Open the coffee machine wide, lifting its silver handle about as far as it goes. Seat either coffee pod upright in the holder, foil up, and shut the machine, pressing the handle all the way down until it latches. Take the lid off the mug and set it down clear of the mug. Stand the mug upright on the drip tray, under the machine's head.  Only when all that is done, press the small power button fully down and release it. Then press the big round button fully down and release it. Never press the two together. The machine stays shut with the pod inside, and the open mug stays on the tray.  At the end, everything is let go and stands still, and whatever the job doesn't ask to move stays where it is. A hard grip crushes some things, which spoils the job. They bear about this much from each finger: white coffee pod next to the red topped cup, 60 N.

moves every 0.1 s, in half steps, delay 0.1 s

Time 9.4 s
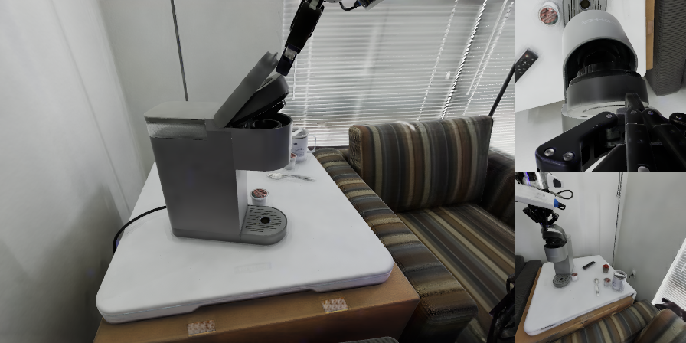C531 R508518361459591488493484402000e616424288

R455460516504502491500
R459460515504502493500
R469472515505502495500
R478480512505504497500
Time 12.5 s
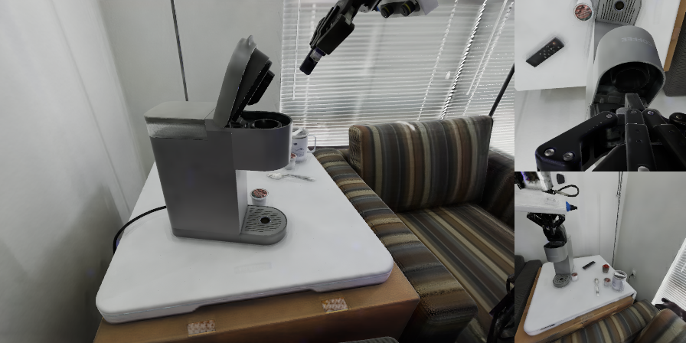C531 R523524372448585495505498400000e622422288

R513568534498474509500
R514576538499472511500
R511562534499478511500
R505568534499478511514
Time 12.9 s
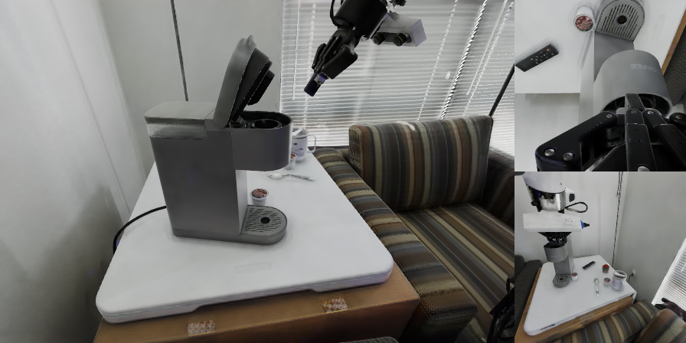C531 R525534377448584489517497401000e615426293

R496574530499474511507
R490582534497470511505
R491566527499478511500
R481572528499478511512
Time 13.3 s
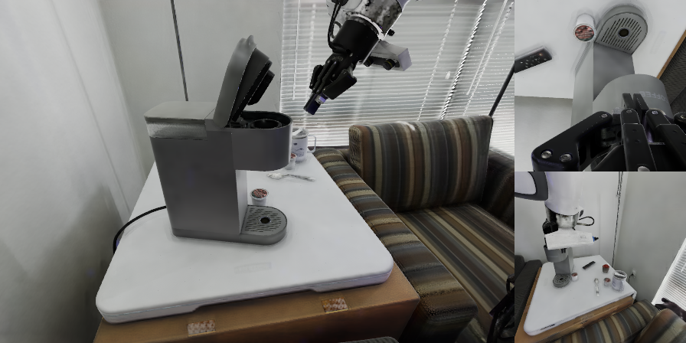C531 R526544380448583481529496404007e608431300

R474574526497474513511
R467582525498470515509
R473564524497478513500
R467568523497480513515
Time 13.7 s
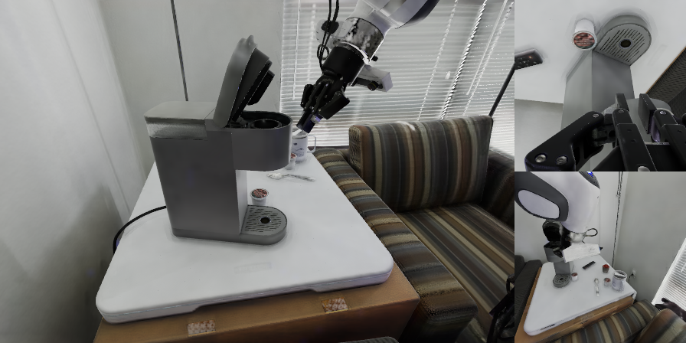C531 R524555383449582474541496409018e601439308

R455568518497478513515
R446574516498474515513
R457558516498480515500
R453562517498480515517
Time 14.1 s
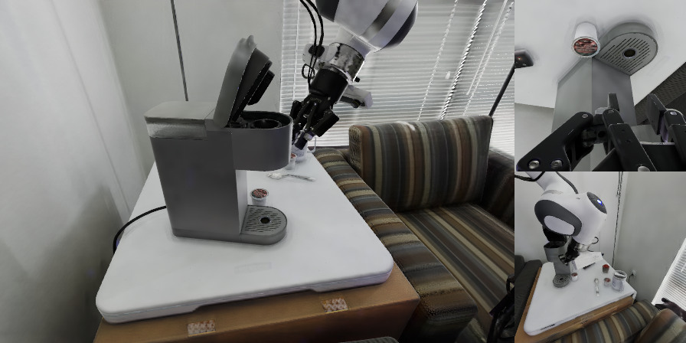C531 R519566384451581467551496414033e596449315

R448564516496478516517
R440568514496476516515
R452552515497482513506
R452556515497482513515
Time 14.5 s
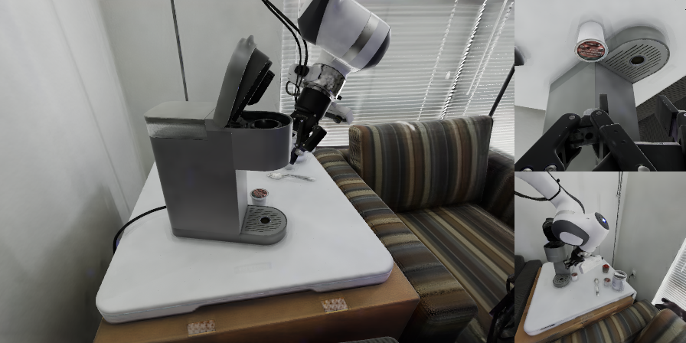C531 R512575385453579461560496420051e592459321

R456552514497480513515
R456550514497480513513
R463546516497482511500
R471538516499486511500
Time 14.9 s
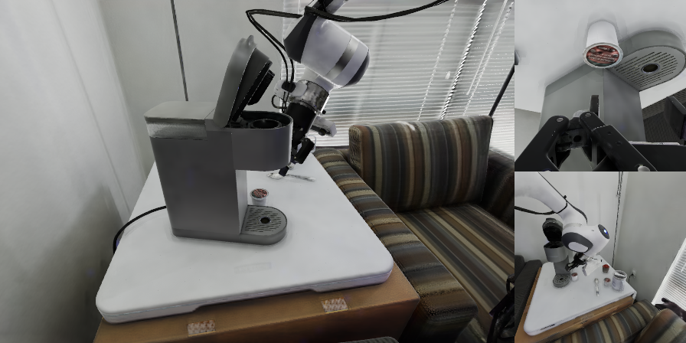C531 R506583385454577456566497425066e589470325

R477530514499488511509
R481522513499488511509
R485516512498490509507
R487512512498490509500
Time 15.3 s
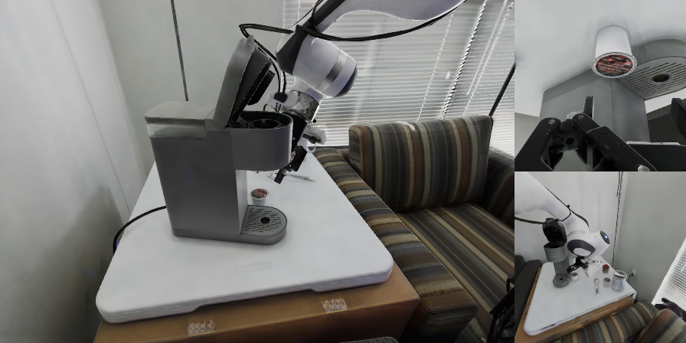C531 R503588386455576453570497429075e588478328

R489512511498492509500
R488512509498492509500
R488512509498494509500
R492508508498494509500
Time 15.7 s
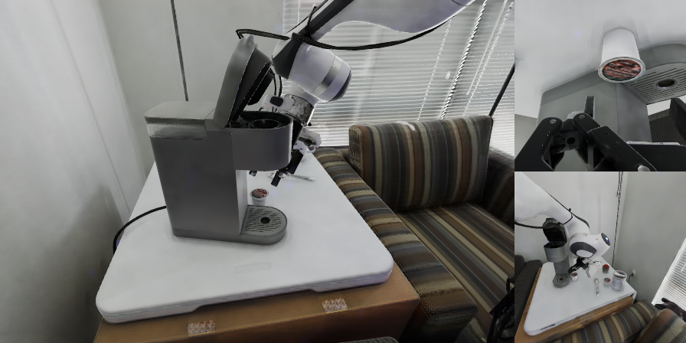C531 R501590386456576452573498431074e587483329

R496502509498496507500
R498498509498498507500
R500494508498500507500
R502494506498500507500
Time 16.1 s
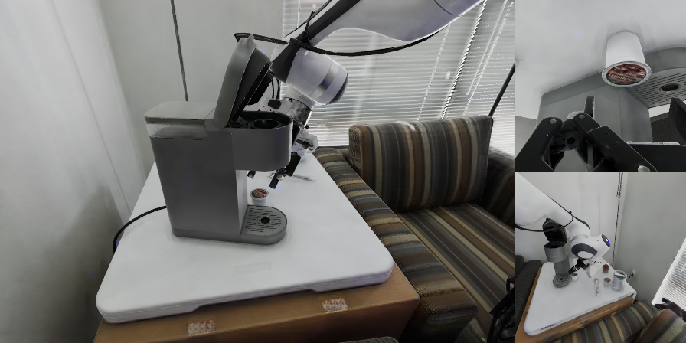C531 R500591386457576451573498432074e587485330

R502492506498500507500
R503494505
R503496503
hold
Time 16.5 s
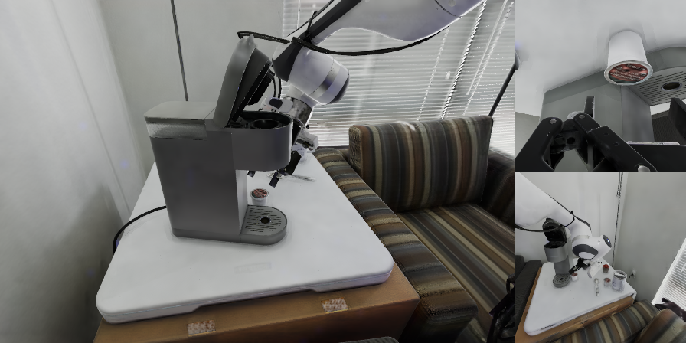C531 R500590387455574451573499432074e588486331

hold
R497500497
hold
hold
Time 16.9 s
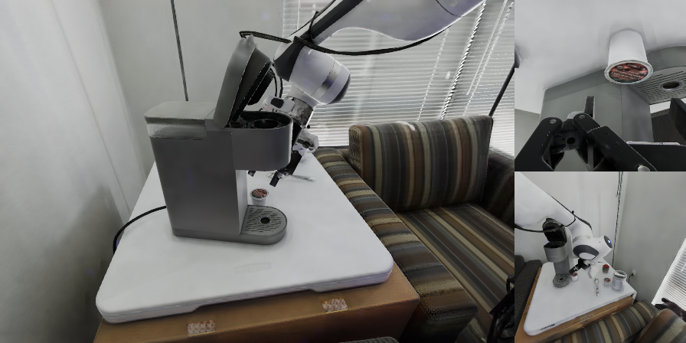C531 R500590387454574450573500432074e589486331

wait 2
R497518495
R494532491
R489542490
R488542495
R488540501
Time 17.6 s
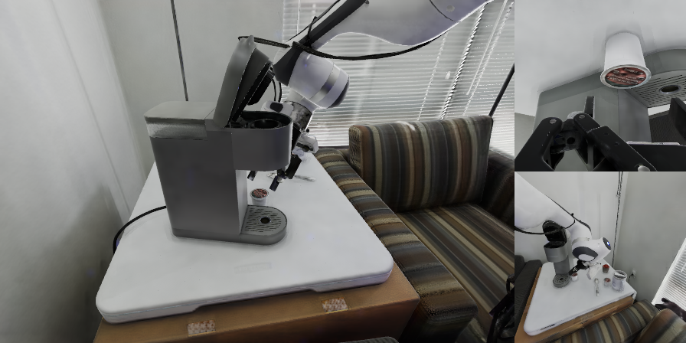C531 R500594385455573449574499433074e588488331

R489534507
R490530509
R490528509
R490526509
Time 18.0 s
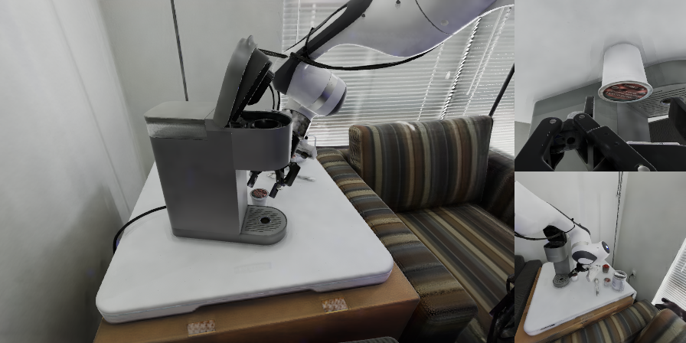C531 R500598384456574449574498433074e588491331

R490526511
R492522510
R492518510
R492512510
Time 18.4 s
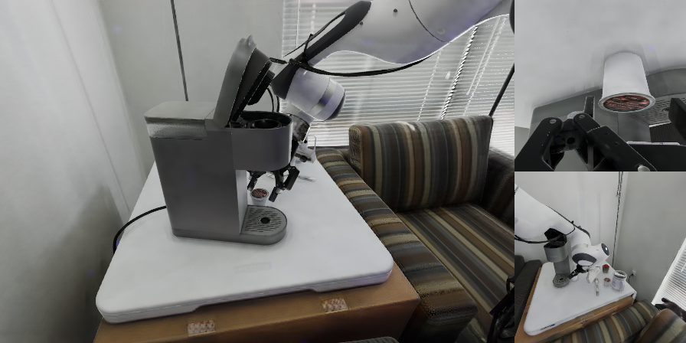C531 R500601384456574449575498433074e588493331

R492508510
R492506510
R492506510
R494504508
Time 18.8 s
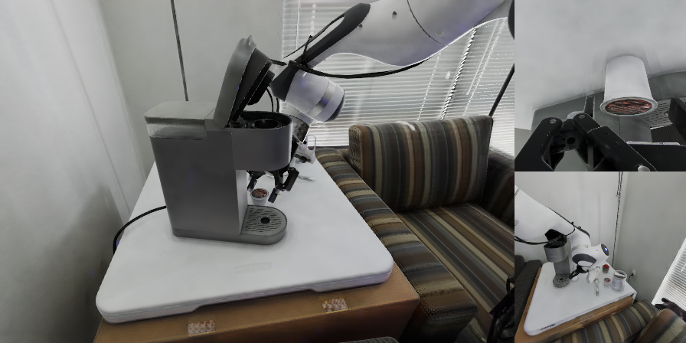C531 R499601385456574450574499433074e588494331

R497504505
R499502504
hold
hold
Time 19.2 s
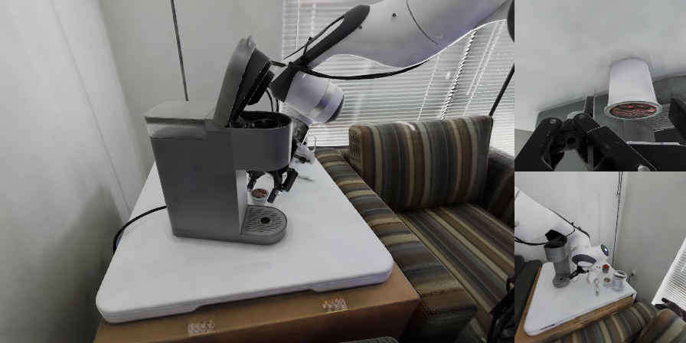C531 R499602385455574451574500432074e588494331

hold
hold
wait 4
R499500498500500500460
R499500498500500500460
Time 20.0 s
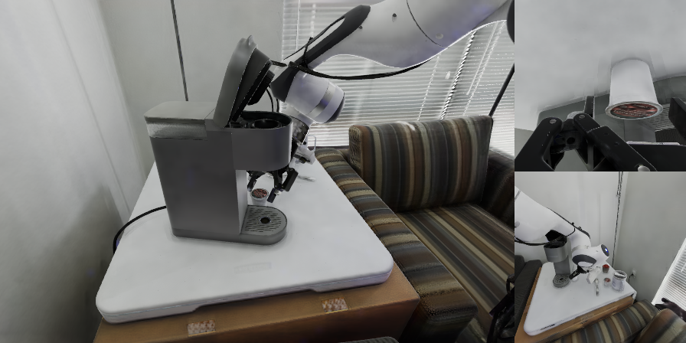C531 R499602386455574451574500432072e588494332

R499500498500500500460
R499500498500500500460
R499500498500500500460
R499500498500500500460
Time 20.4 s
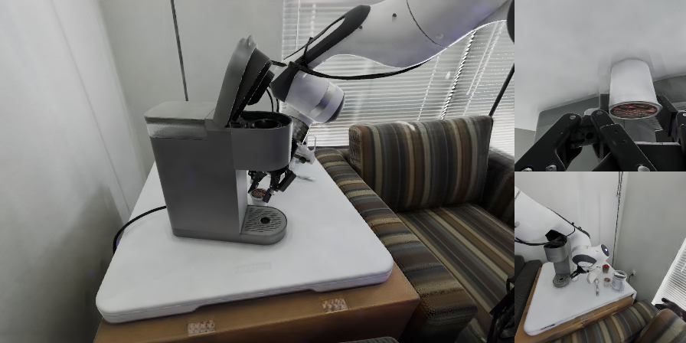C531 R499602386455574451574500432050e588494332

R499500498500500500460
R499500498500500500460
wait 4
R499472498
R499446498
R513406501500504500490
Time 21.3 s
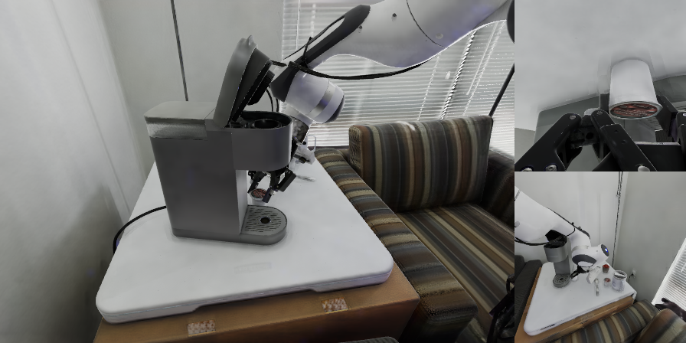C531 R498601386454574451574501432050e588492331

R527372501498510501490
R556352500496520501490
R581344499494530502490
R598344496494536502490
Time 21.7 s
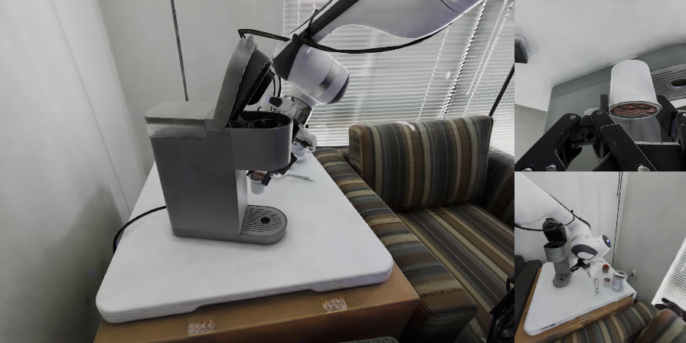C531 R500584389450574455569503428050e590479330

R585386486494528500490
R587390479494530500490
R587388479494532502490
R595376483494538502490
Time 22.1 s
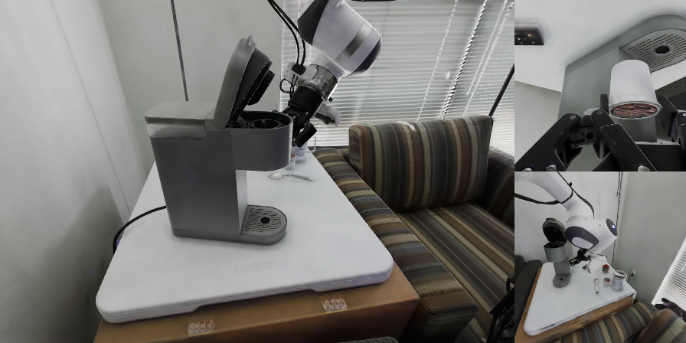C531 R510568391443572461558503419050e597459325

R600360486495540503490
R604350487495542503490
R580386481495530503490
R576390474495532503490
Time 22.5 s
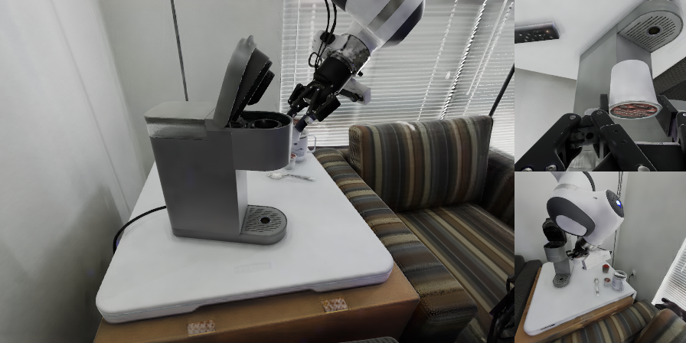C531 R522549393435570471544503410050e606444317

R574392474495534503490
R561396459495540503490
R552396445493544504490
R528416418493546506490
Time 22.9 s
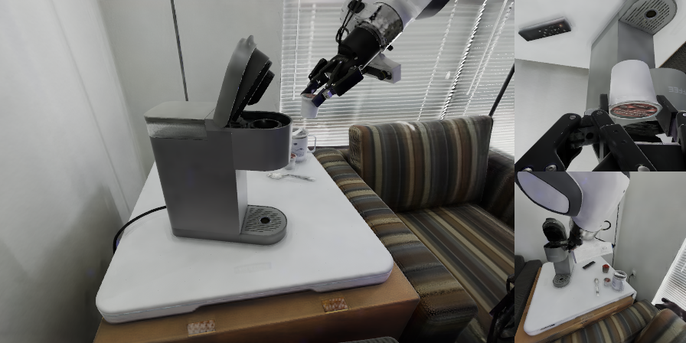C531 R529536392429568482528503404050e614432308

R508438397495544505490
R497458395495538503490
R490474391494534502490
R485480396494534502490
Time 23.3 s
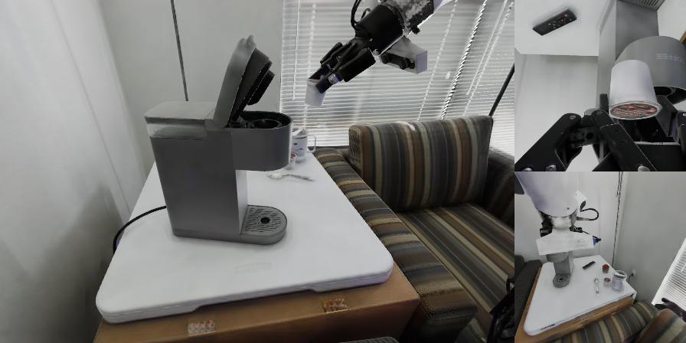C531 R527529380425566496508503400050e622424295

R482484401495534503490
R468486411495530503490
R458488422497528503490
R443492451499520502490
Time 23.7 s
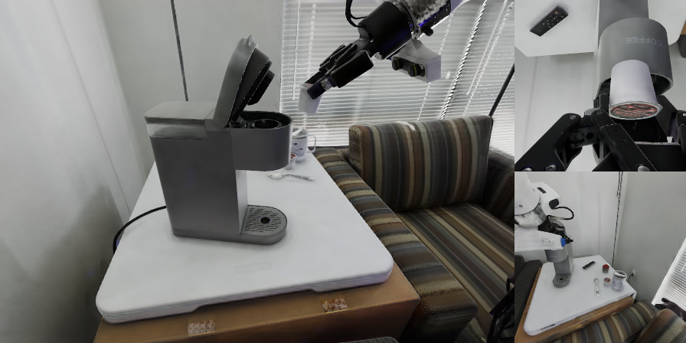C531 R521529367424565506492500400050e624422288

R439496475499512502490
R445496496501506502490
R448502516
R450508524
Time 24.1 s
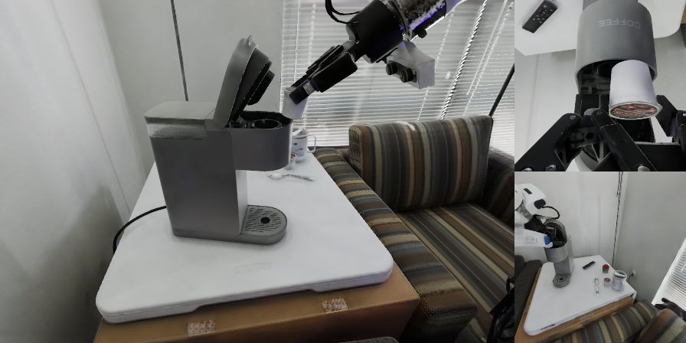C531 R513529362424564509489500401050e622422286

R454512523
R458510520
R463510516
R467506515
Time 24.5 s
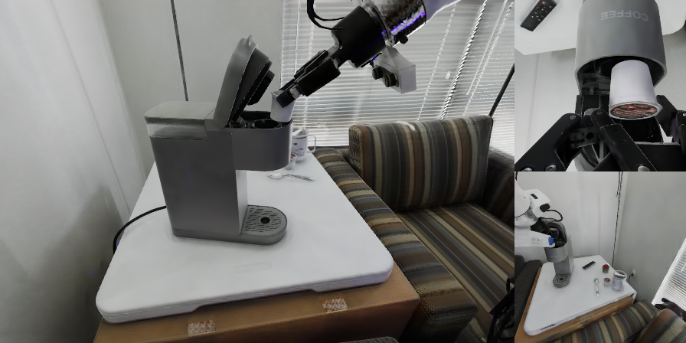C531 R508531363424564509488499401050e618423288

R471506514
R473506514
R473506514
R477502514
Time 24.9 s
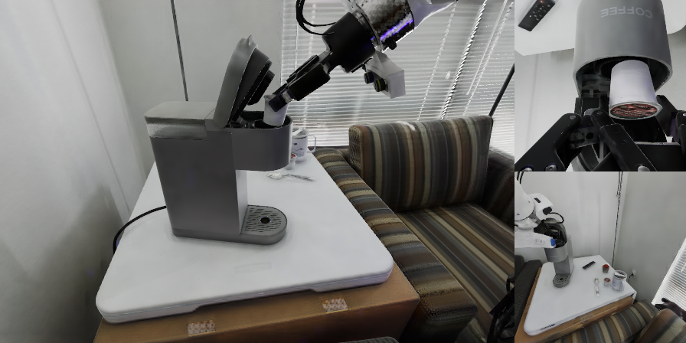C531 R506533363424564509488499401050e615425290

R483500513
R487496512
R489494511
R490492509
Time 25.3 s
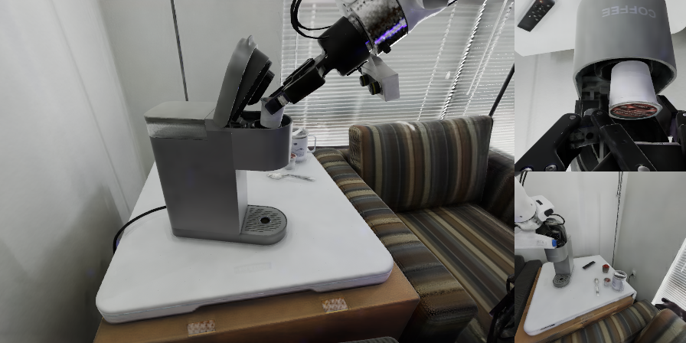C531 R505534364424564509488499401050e614425291

R490492509
R492494508
R493498506
R497500503
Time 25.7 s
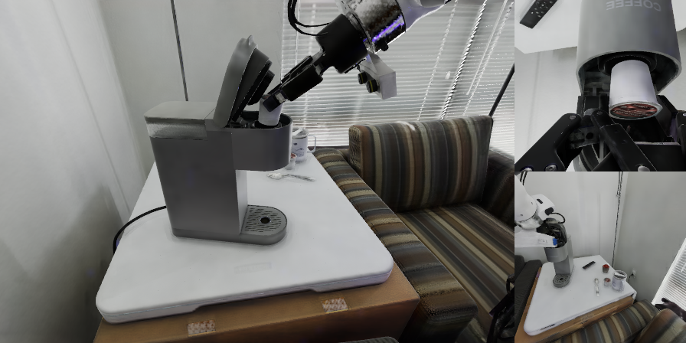C531 R504533365424564510487500401050e614426291

hold
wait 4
R496506501499500498490
R492512502
R491520505499500496490
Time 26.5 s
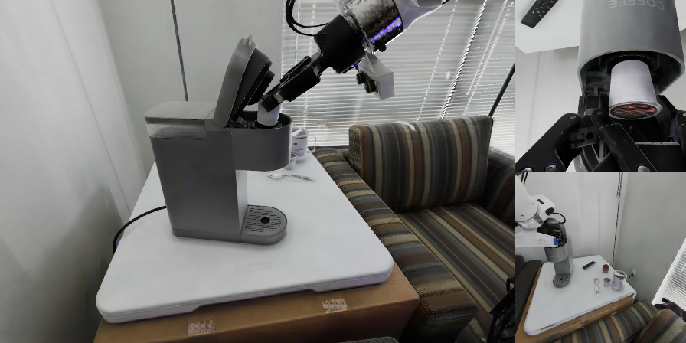C531 R503534365424564510487500401050e613426291

R489526505498500494490
R491534505497500490490
R490536503497500488490
R492540502496500486490
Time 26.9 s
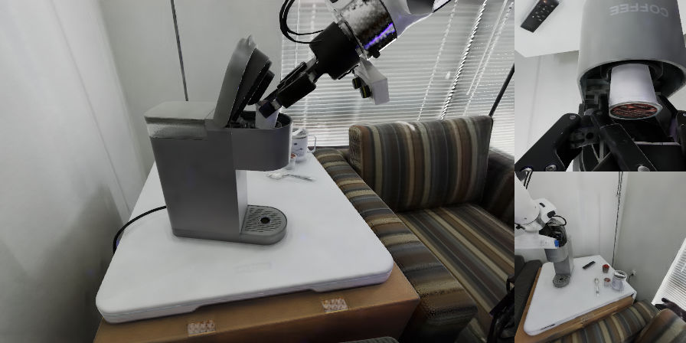C531 R502537365426566510487501401050e610427292

R494540502496500486490
R496528501497500488490
R498516501496502493490
R499506502497502495514
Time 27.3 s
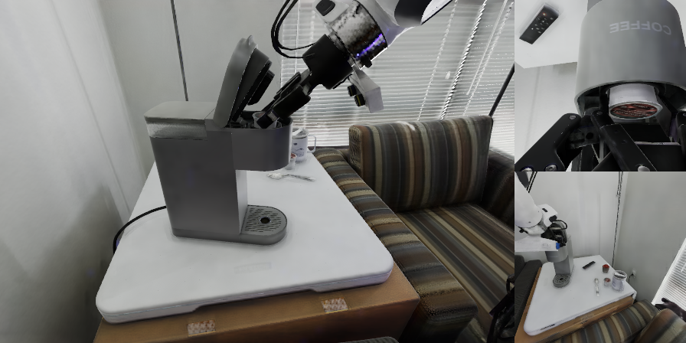C531 R501542365429570510487501401050e607429294

R501502502497500497511
R501500502497500497511
R501502502497500497505
hold
